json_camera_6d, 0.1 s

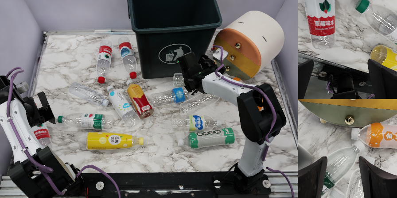R 263 -106 1039, 65 -38 66, 72 59 -37, 55. L -382 93 880, -5 21 98, 88 -45 14, 90. Camera 974, 0 -48 -87
{"right": {"position": [0.263, -0.106, 1.039], "rotation": [0.253, -0.713, -0.654, 0.716, 0.593, -0.368], "gripper": 0.055}, "left": {"position": [-0.382, 0.093, 0.880], "rotation": [-0.469, -0.868, 0.161, 0.882, -0.450, 0.141], "gripper": 0.090}}

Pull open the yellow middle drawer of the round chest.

{"right": {"position": [0.299, -0.142, 1.030], "rotation": [0.204, -0.611, -0.765, 0.635, 0.677, -0.372], "gripper": 0.054}, "left": {"position": [-0.410, 0.125, 0.896], "rotation": [-0.431, -0.863, 0.265, 0.898, -0.381, 0.219], "gripper": 0.090}}
